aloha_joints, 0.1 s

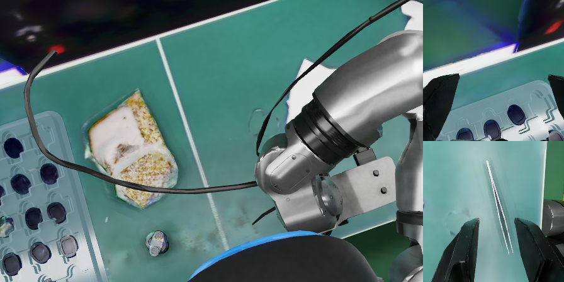R joints -110 -37 107 -37 -25 -71 65, 117 -142 49, 2 -43 -90, -100 -3 -1, 32. L joints -39 60 13 4 -19 66 -46, 359 279 108, 73 -30 -61, -36 -93 3, 82. Camera 114 28 661, 20 -7 -98, -32 -95 0
[-0.687, 1.054, 0.223, 0.065, -0.329, 1.156, -0.809, 1.00, -1.927, -0.644, 1.875, -0.647, -0.442, -1.233, 1.134, 0.39]

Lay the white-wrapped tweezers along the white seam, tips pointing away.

[-0.687, 1.054, 0.223, 0.065, -0.329, 1.156, -0.809, 1.00, -1.921, -0.640, 1.880, -0.649, -0.449, -1.232, 1.137, 0.40]
